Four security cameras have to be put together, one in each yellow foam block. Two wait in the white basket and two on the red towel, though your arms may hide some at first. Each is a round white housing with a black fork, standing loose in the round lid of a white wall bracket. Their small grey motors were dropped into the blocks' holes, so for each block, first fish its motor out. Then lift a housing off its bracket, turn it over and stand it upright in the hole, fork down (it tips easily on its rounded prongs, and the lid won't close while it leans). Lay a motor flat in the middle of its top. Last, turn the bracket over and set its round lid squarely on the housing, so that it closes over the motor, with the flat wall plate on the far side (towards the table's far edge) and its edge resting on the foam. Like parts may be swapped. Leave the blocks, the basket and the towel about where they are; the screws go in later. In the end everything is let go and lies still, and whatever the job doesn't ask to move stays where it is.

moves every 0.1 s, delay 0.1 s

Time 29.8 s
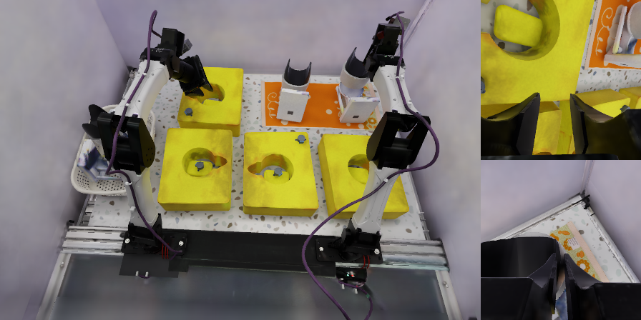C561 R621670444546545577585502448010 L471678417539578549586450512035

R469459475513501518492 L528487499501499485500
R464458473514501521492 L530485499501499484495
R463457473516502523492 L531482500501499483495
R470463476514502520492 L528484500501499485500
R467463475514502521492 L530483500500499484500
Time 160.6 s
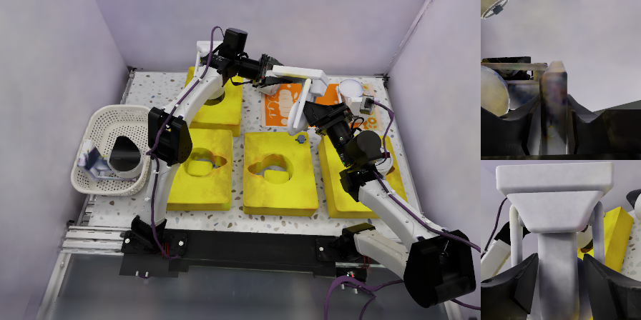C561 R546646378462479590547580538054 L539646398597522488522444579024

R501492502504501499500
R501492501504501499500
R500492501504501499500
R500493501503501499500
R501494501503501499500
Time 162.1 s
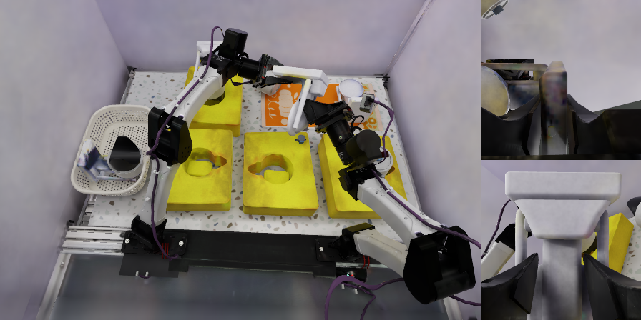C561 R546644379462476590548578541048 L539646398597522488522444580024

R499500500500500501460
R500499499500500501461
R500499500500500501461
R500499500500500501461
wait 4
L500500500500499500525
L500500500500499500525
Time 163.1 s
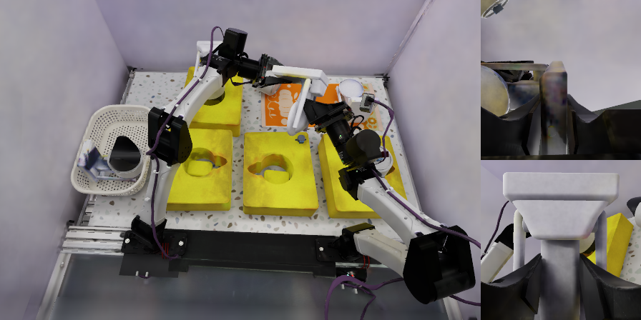C561 R546644379463476590548578541041 L538646398597522488522444580024

L500500500500499500523
hold
R500498499 L500496500
L499496500
R500498499 L499496499
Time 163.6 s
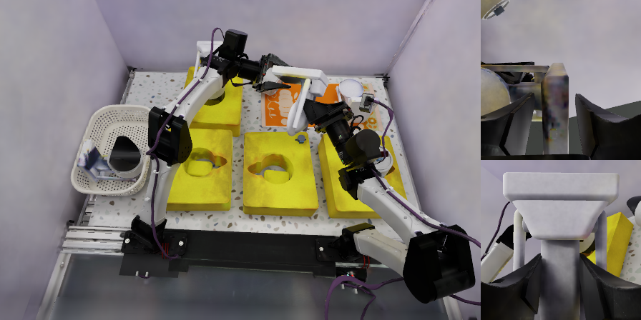C561 R546645379462477590548578540041 L539647399597522488522444580047

L490496501
L481495504
R508496495 L469493506
R515494491 L458493508
R522492487 L454497500499503500500
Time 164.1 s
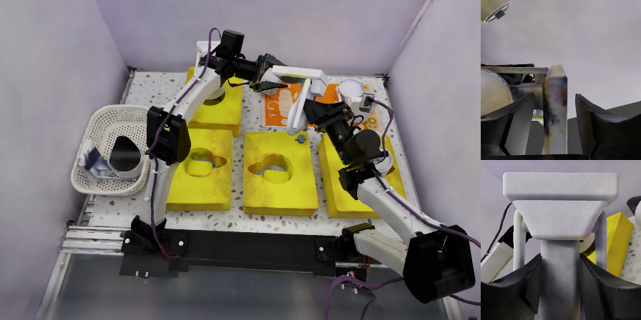C561 R546644379463476590548578541041 L535649401597523490521445581047

R526494485 L456499491498505501500
R525505488495500494490 L465504474496506502500
R523516491490500490490 L471508463495506502500
R515522496488499490490 L481505462496506501500
R515524499486500485490 L491508461500504504500
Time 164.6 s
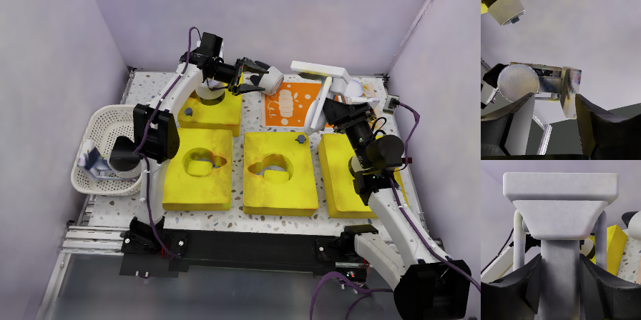C561 R558638374466473590551576541041 L519655401596528490523451584047

R515522501486501481490 L500514464504503507500
R513519501488501483490 L502516471503502507500
R515520500488502481490 L515516475509500510500
R515525499486502479490 L527516477514498512500
R514524500487502481490 L526515481513497511500
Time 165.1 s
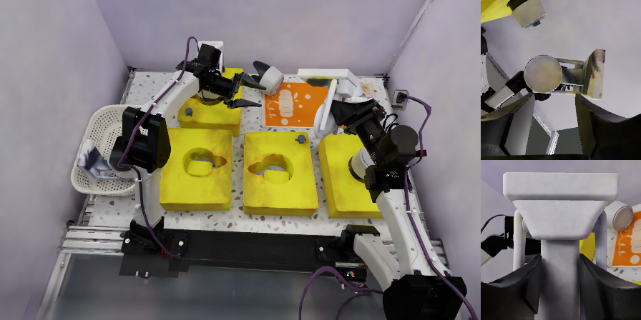C561 R564641374466490593563571531041 L518660389593536490528452583047

R517524499487503480490 L531512482516496512500
R519527499486503478490 L532511487518493512500
R517525499487502481490 L524511493515493510500
R520526499486502480490 L527512490515492511500
R522528497484501478490 L529512490518490511500
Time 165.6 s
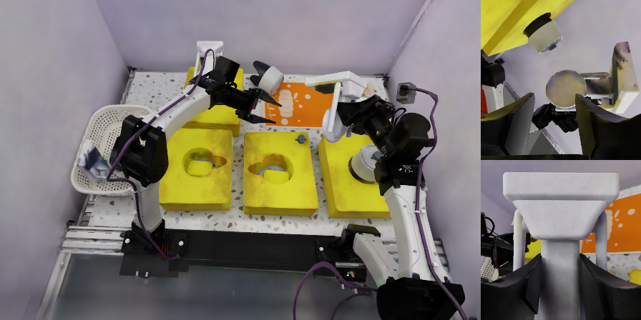C561 R570645375470507595578560520041 L529665379587550500533442574047

R518525496486501482490 L522512494514491509500
R520525495485501481490 L525512488516491509500
R522527493484500479490 L525511488519489509500
R520523494486501482490 L519511492516490508500
R524524493486501481490 L521509486517490508500
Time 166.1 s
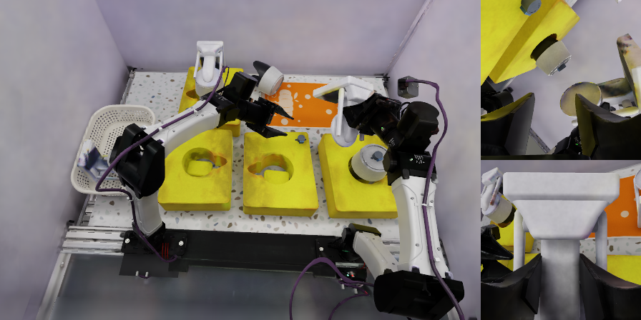C561 R578649374476526594589545511041 L538672371579559516536434566047

R527526491484501479490 L523507487520489508500
R524523492486501482490 L516508492517489507500
R527523491485501481490 L519505485518489507500
R529526488484501479490 L520503485521488507500
R525522489486501483490 L514501491518489505500
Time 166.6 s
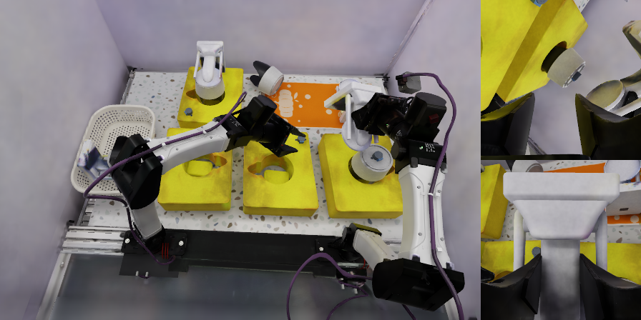C561 R586654373484541590596528505041 L545676362572561533538426555047

R528524489485500482490 L518497485519489504500
R530527488484500481490 L518494485521487504500
R526524488486500484490 L514493490518488503500
R526528488487499486490 L518492484520488503500
R526530488488499488490 L519491484521487502500
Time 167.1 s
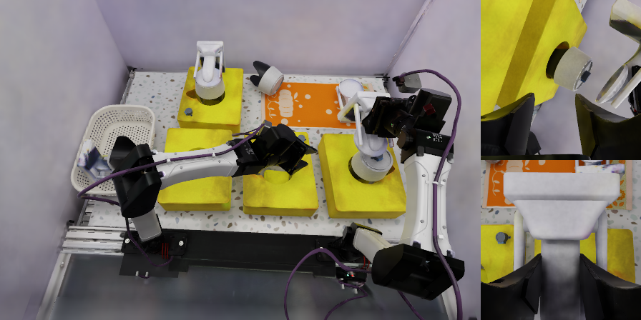C561 R595660371494555583599510500041 L552677350565557550540418541047

R522527490490499490490 L515493490519487502500
R517531491491499493490 L519499485519487503500
R511533491492498496490 L520506488518487504500
R509533491492498498490 L520511491517487504500
R507525493494498499490 L521512490516489504500
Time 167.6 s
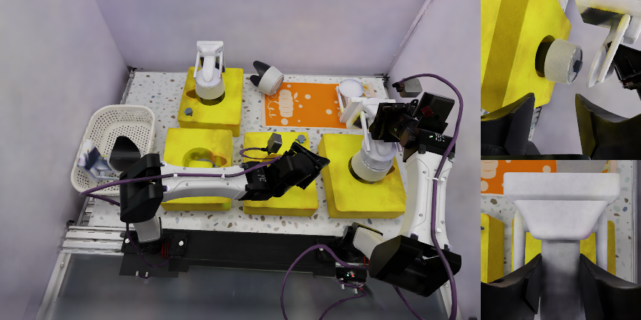C561 R602665369500561580600501499041 L559675341560544567536411527047

R503516496496498499490 L519505495515490502500
R500514497497497500490 L516499499514490501500
R498515496496497500490 L516496500512492501500
R498515496496497501490 L514495500510493501500
R498515495496498501490 L513497499509494501500
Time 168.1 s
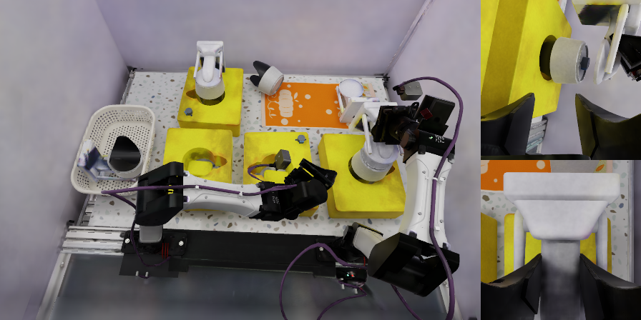C561 R604667369501561579600500499041 L564679336554536576537409518047

R498513496496498501490 L511500498508495502500
R498509497497498501490 L511502497508495502500
R498504498 L512503496507496503500
R499502498 L512502497507496502500
R499502498 L510501499505497502500
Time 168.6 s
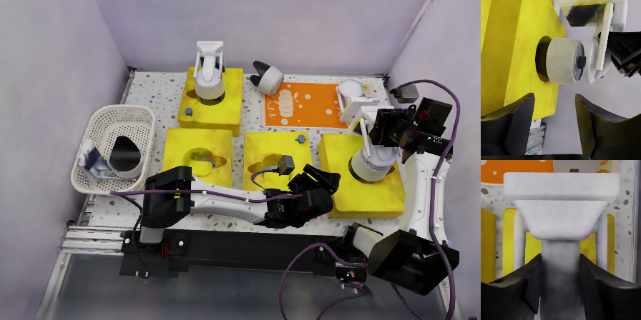C561 R604670368499563578600500501041 L566679334551531580535408514047

R499502498 L508501501504497502500
R499502498 L507501502504498503500
R499502498 L507501501504498503500
R499502498 L507503501503498503500
L506503500502499503500
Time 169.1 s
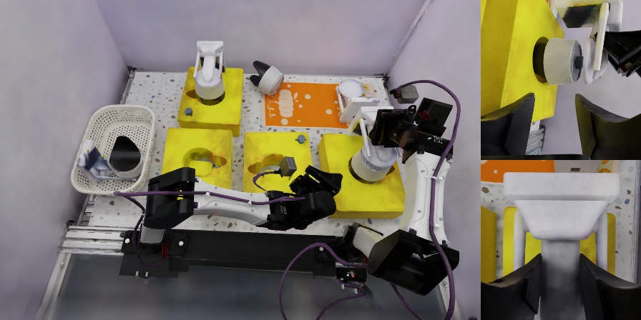C561 R603670368499564577600500502041 L567678334550529582535407512047

L503503499
hold
hold
L499502500
L499502500
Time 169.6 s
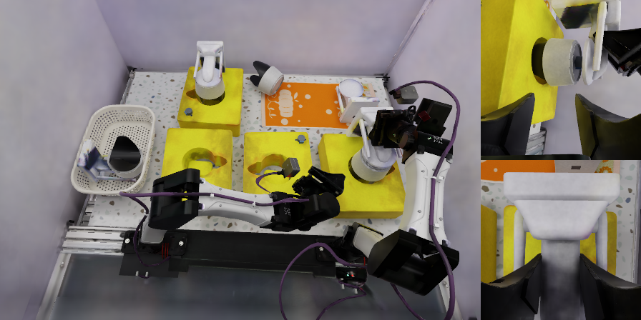C561 R603671368498564577600501502041 L568678334549528583536407511047

L499502500
hold
hold
hold
hold
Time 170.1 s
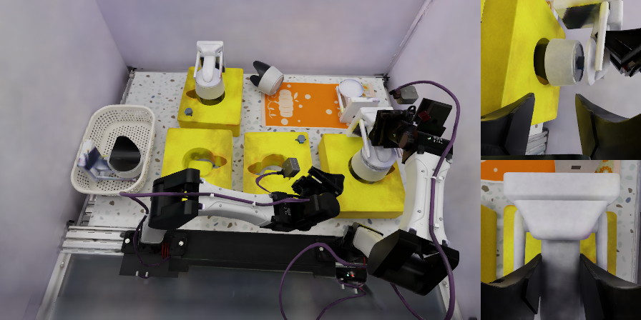C561 R603671368498564577600501502041 L568679334548529583538408511047

hold
R501501500501501499490
R502503499502501499490
R502503499503501499490
R504499501506501498490
R505494503507500497490
R505493505507500497490
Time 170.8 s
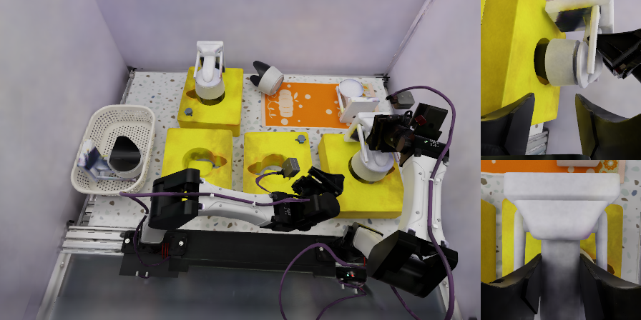C561 R603675366498566575600502501041 L568679334548529583538408511047

R505493506506500497490
R503494506506500498490
R503493505505500498490
R503492505505500498490
R503490505505500498490
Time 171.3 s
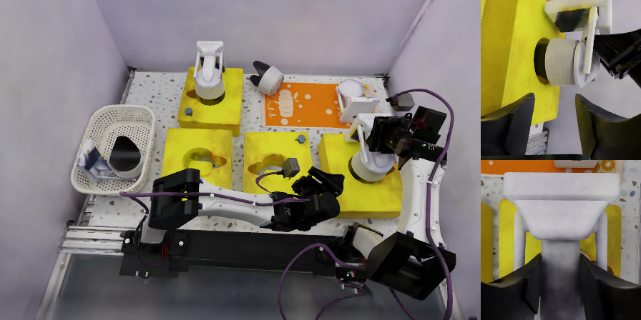C561 R603676366499564576600501501041 L568679334548529583538408511047

R503491505505500498490
R502492504504500498490
R502494503503500499490
R501497501
hold
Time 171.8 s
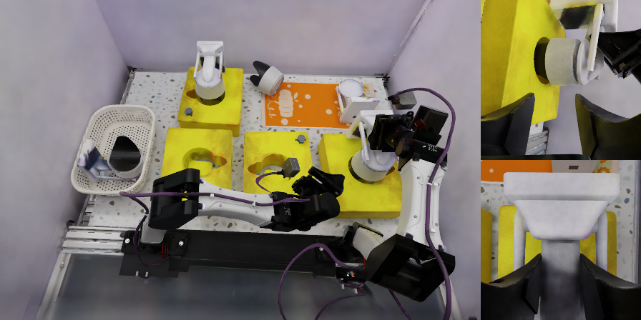C561 R604674367500561579600499501041 L568679334549529582538408511047

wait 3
R500502500
R500504501499500500490
R500506501498500501490
R501507501
R501509502497500501490
R501511502496500501490
R501513503495500502490
R501513502495500502490
R501512502495500501490
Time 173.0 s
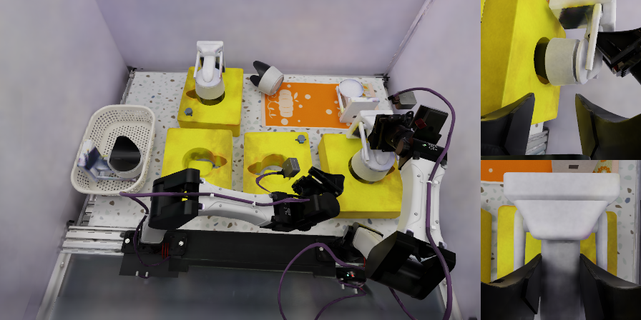C561 R604675368499562578600500501041 L568679334549529582538408511047

R501511502496500501490
R500509501497500501490
R500507501
R500506501
R500506501
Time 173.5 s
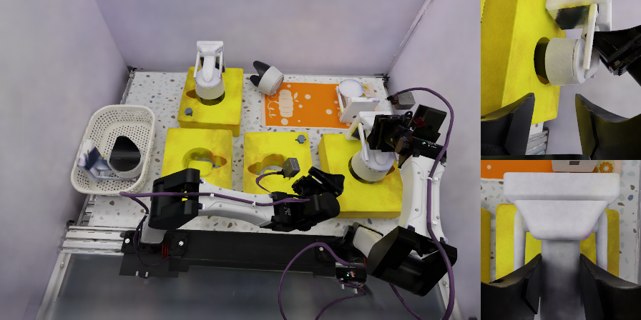C561 R604676368499564577600501501041 L568679334549529582538408511047

R500506501
R500506500
R500504500
R500504500
R500503500
R500503500
R500502500
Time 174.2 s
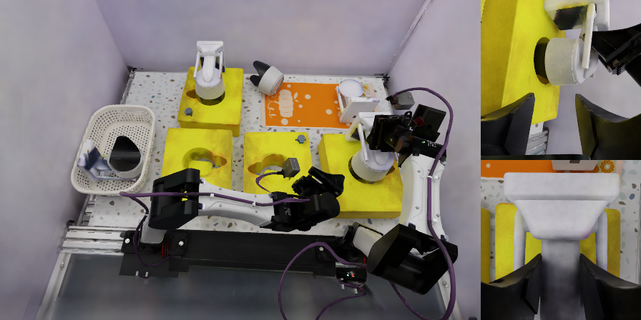C561 R604677368499564576600501501041 L568679334549529582538408511047

R500502499
R500502499
R500502499
R500502499
R500502499
R500502499
hold
R500502499
R500502499499500500514 L492497504499499501500
R500502499499500500506 L483494508498498502500
R500499498499500500506 L470491513496496504500
R500494496 L459488516495495507500
R500490496 L453491518495494508500
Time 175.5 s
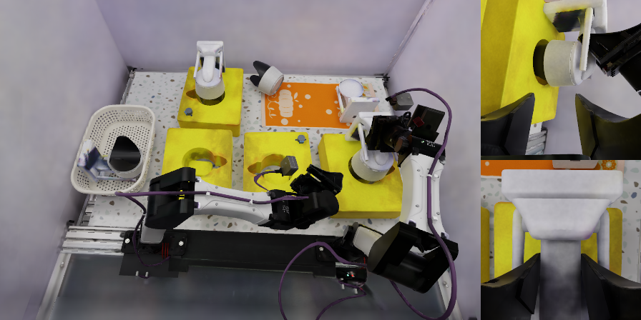C561 R604679368498565576600502501047 L565676335547531583537408513047

R500488495 L450502518493494511500
R500486494 L448515516492494514500
R500484493 L447524516491494516500
R500482494 L455525512492495515500
R500478493 L454523511491495514500
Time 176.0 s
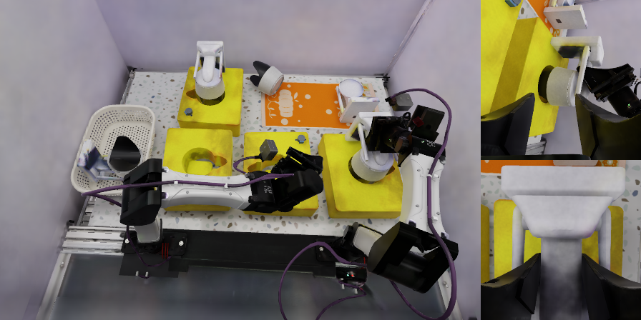C561 R604679368498566575600502501047 L550671344538538584541411522047

R500475491 L452521510491495513500
R500473490 L446522511490494514500
R500474491 L453519509492495512500
R498472489 L453519509491494513500
R498469487 L452521507490494513500
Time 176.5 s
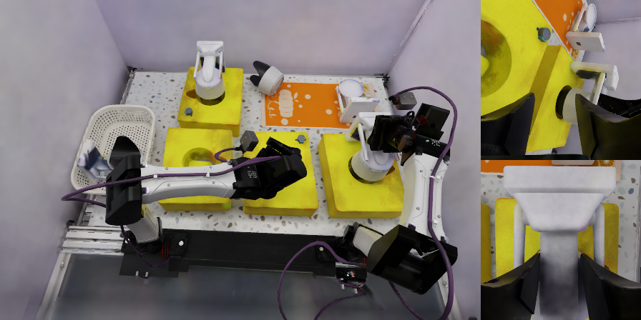C561 R605676366499567575600501500047 L536672350528548583546417532047

R498466485 L446523509489493515500
R497468486 L452520507491494513500
R496471486 L450519505491494513500
R495474486 L449520504490494514500
R496473485 L444521505488492515500
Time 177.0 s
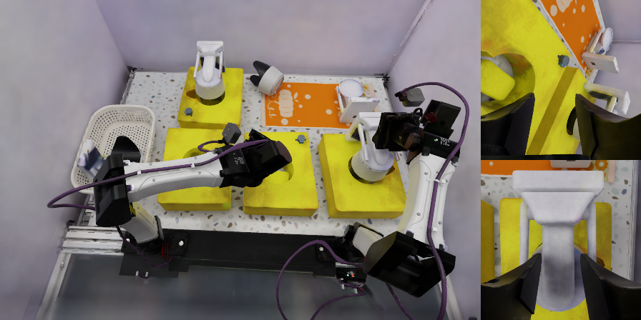C561 R605669364499566575600501500047 L522674356517556581550424542047

R496475487 L451520504490493513500
R495479489 L450519502489493513495
R494483491 L450517501489493513495
R495485492 L444517502488492514500
R496485493 L450516501490493513500
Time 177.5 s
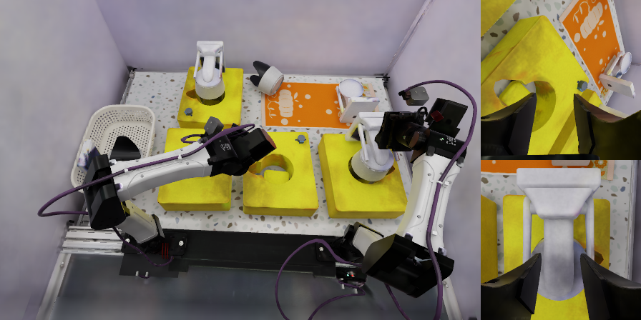C561 R605667362499567575600501500047 L507676361503565576552434554043

R496484494 L451513499489494513500
R496484495 L450511497489494513500
R497485496 L445510498487493514500
R498491497 L452507498489494512500
R499498498 L453503496489494512500
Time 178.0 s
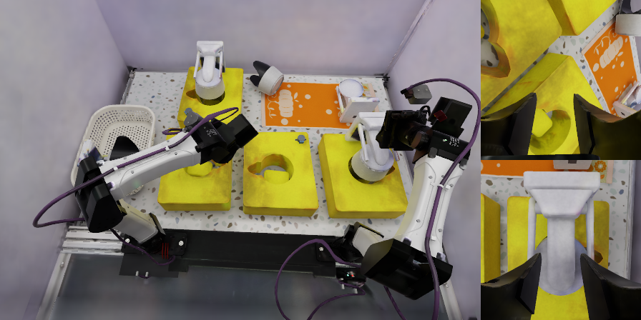C561 R604662361499565576600501501047 L490678365488571569550444566043

R499502499 L454499496489495511500
R500503500 L449496497489493512500
R500502501 L455496497490495510500
L455496494489495511500
L454496493488495511500
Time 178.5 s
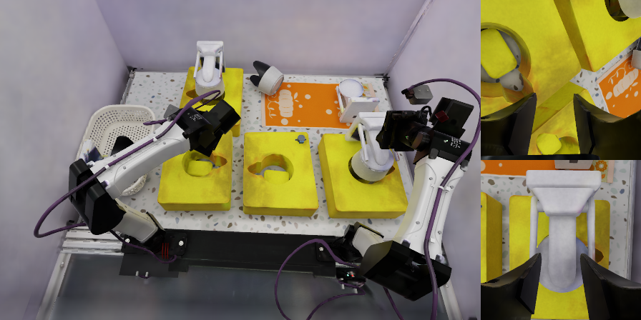C561 R604662360498565576600502501047 L474677367474575561546454576043

L449494494488493512500
L456496493489495511500
L457496492488495511500
L455497491487495511500
L449495492486493511500
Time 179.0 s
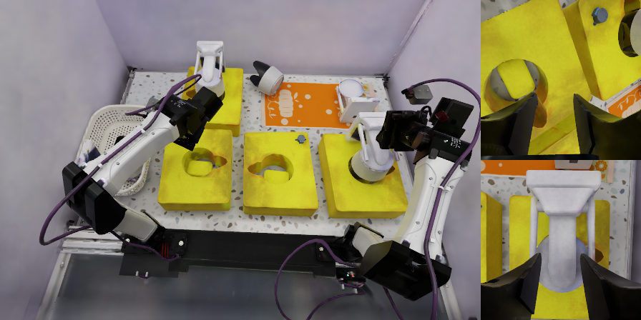C561 R604662360498565576600502501047 L460674369462577551541464584043

L457498492487494510500
L458499491486495511500
L458500490485495511500
L452499491484493512500
L457499491485494511500
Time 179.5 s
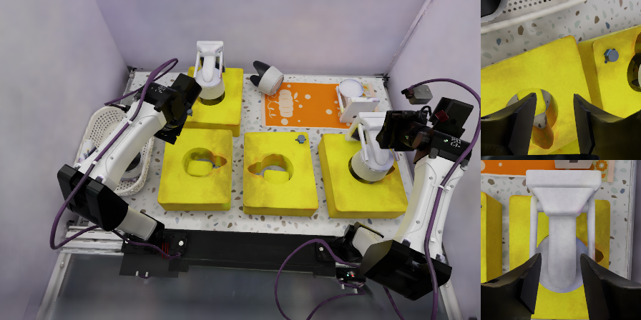C561 R604662360498565576600502501047 L444671370452578540532473591043

L457499491485494511500
L455499491485495511500
L450498491484493512500
L456498491486494511500
L462499491486496511500
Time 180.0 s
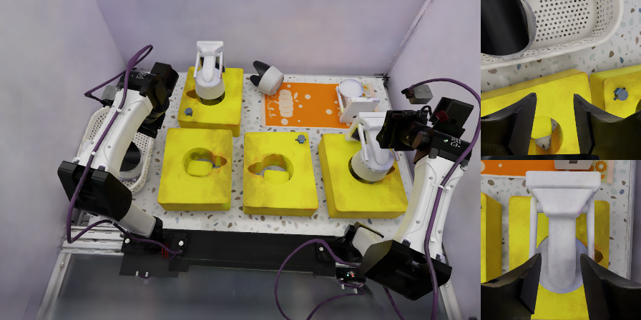C561 R604662360498565576600502501047 L428670372443578526521483596043

L467501491486497510500
L468501491487497509500
L470501492488497509500
L474501491489498508500
L479500492490499507500
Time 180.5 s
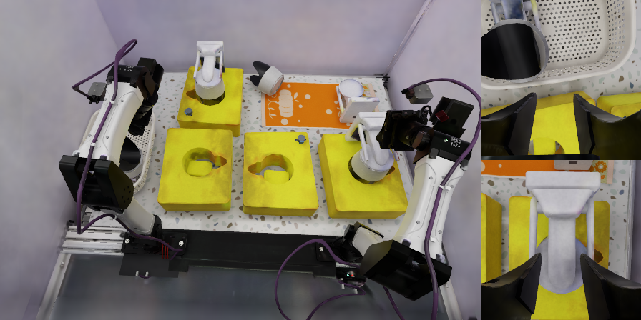C561 R604662360498565576600501501047 L418670372437576517515491598043

L481500493490499506500
L482500493490499506500
L483501493490499506500
L484502492490499506500
L485501492491499506500
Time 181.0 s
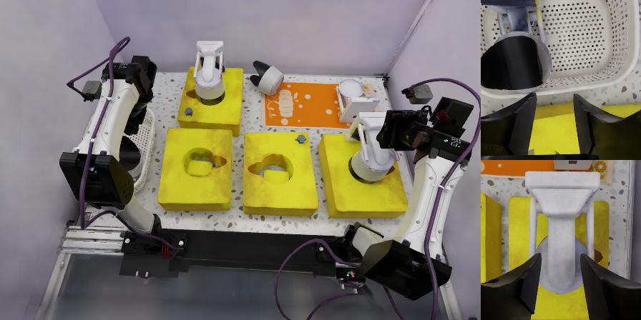C561 R604662360499565576600501501047 L414670372435575513513494599043

L487500492491500505500
L490500492492500505500
L491500492492501505500
L493501492492501505500
L493501492492501505500
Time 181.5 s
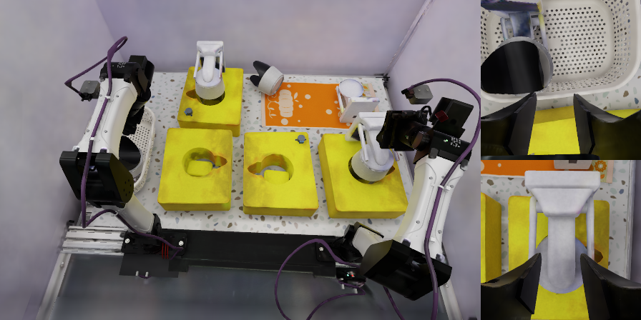C561 R604662360499565576600501501047 L412670372434574512512495599043

L493501492492500504500
L494501493493500504500
L496500494495500503500
L497499496
L498498498
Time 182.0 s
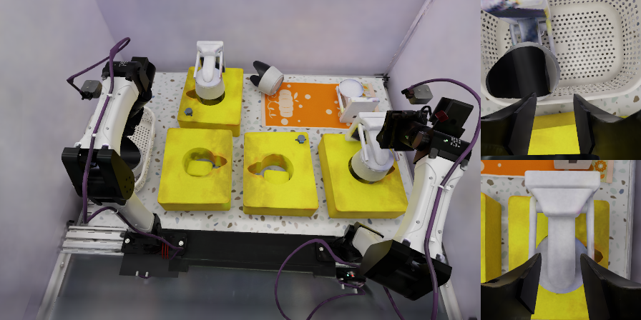C561 R604662360499565576600501501047 L410670371431572507513502599043

L500499499
hold
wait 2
L498504500502501499500
L496508498
L492517497502501500500
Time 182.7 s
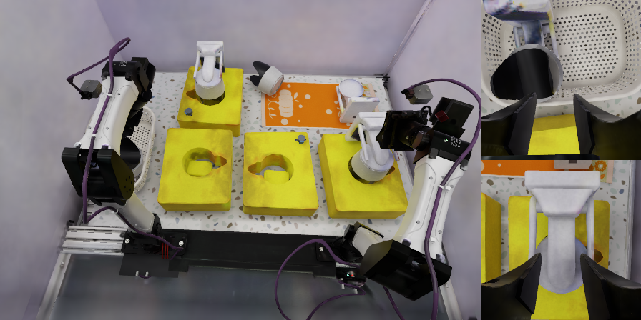C561 R604662360499565576600501501047 L410670370430572506513503599043

L491523496
L492522498503502500500
L493518503504502500500
L494515505504502500500
L495514505504502500500
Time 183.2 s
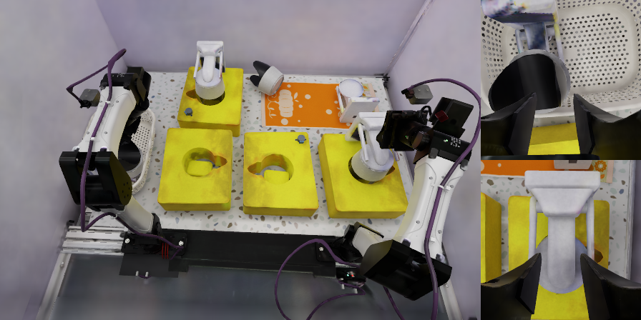C561 R604662360499565576600501501047 L406677368430571506513505599043

L495513503503501500500
L497510502503501500500
L497508502503501500500
L498509501503501500500
L497511500
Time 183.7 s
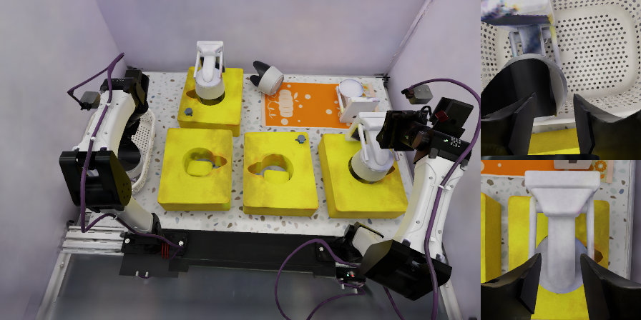C561 R604662360499565576600501501047 L404680369430571507514504599043

L497511500
L498508500
L499505501
L500503500
L500503499
